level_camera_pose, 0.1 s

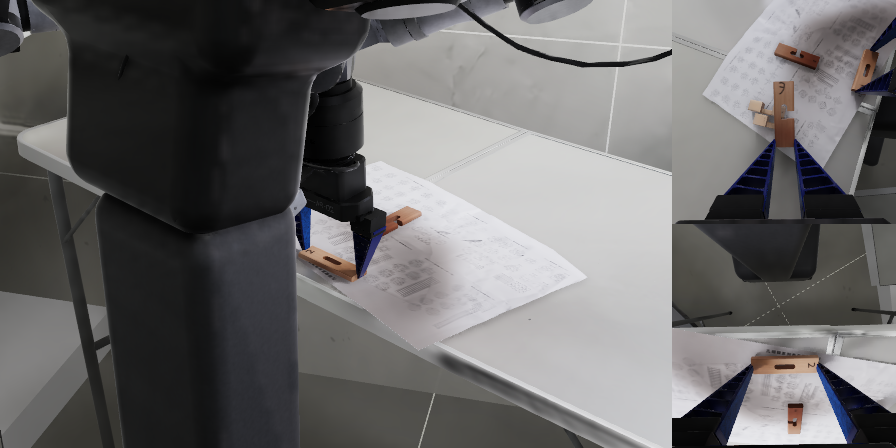R -4 629 1113, 0 100 0, -74 0 68, 90. L -73 591 1308, 50 85 -18, -33 0 -95, 28. Camera 643, 0 46 89, 100 0 0
R499657528500600500426500568090 L482648577550585482467500405028

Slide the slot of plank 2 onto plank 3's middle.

R499657528500600500426500568079 L482648577550585482467500405017
